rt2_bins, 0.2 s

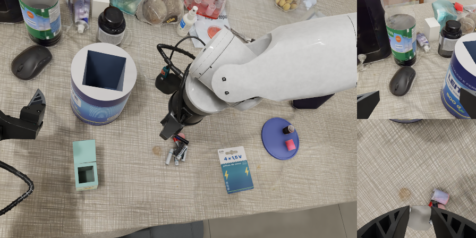R 327 3 140, 3 4 -100, 75 -66 0, 21. L 360 306 220, 78 -22 -59, -27 -96 0, 90. Camera 148 204 704, 30 -34 -89, -10 -94 32

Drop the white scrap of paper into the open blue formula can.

0 150 159 155 144 115 174 233 128 128 128 128 128 128 0
